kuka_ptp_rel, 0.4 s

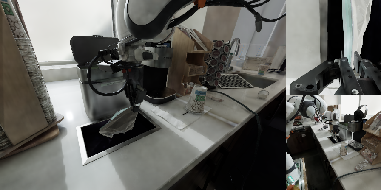R joints -1 35 31 -91 -13 114 124, 588 294 84, -16 2 -99, 99 -3 -16, 17. Camera 265 487 313, 74 -53 -42, -57 -82 3

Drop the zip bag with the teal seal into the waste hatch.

PTP_REL {A1 0.98, A2 1.78, A3 -1.22, A4 -0.41, A5 -0.89, A6 2.14, A7 0.76}
GRIP(0.3)
